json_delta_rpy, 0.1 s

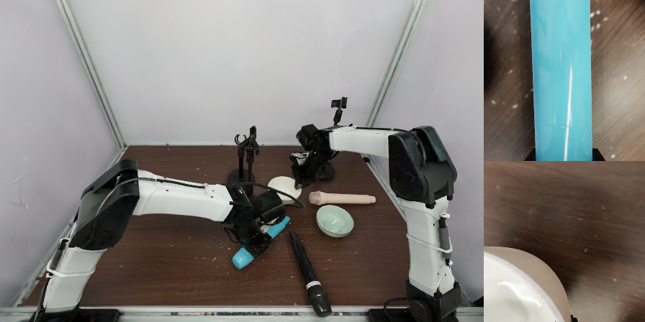R 412 -197 56, 13 23 -96, 25 -95 -20, 6. L 197 -37 24, 19 -21 -96, -74 -67 0, 36. Camera -172 6 645, 78 0 -63, 0 -100 0

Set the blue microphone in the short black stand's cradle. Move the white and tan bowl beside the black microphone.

{"right": {"position": {"x": 0.0, "y": 0.2, "z": 7.8}, "grip": 0.00}, "left": {"position": {"x": -0.6, "y": 0.1, "z": 8.8}, "rotation": {"roll": -0.1, "pitch": -0.1, "yaw": 0.0}, "grip": 0.00}}
